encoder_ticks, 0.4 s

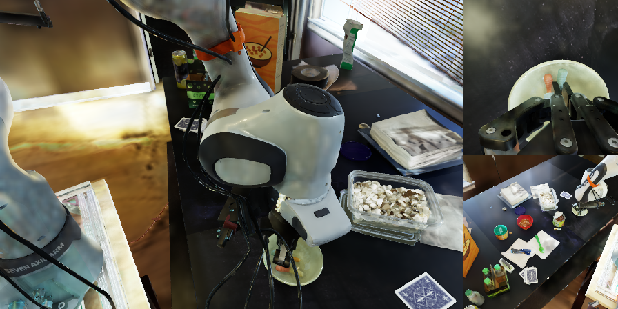R joints -7 14 -20 -150 13 162 15, 374 -211 52, 0 2 -100, 80 60 1, 7. Camera 148 -411 553, 39 66 -64, 85 -53 -3
1964,2204,1820,342,2199,3893,2219,7

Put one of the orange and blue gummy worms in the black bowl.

1951,2235,1831,366,2208,3903,2207,0
